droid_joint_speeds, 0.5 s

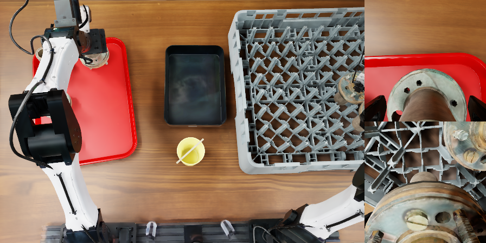R joints -38 109 99 -78 3 -80, 286 -473 169, 0 -3 -100, 68 -74 2, 92. L joints 7 130 104 -34 0 0, 558 297 88, 50 4 -86, 9 -100 0, 76. Camera 42 30 909, 30 -1 -95, -3 -100 0

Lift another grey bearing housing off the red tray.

[0.00, 0.01, -0.29, 0.30, 0.00, 0.00, 0.45, 0.00, 0.00, -0.01, 0.01, 0.00, 0.00, 0.20]
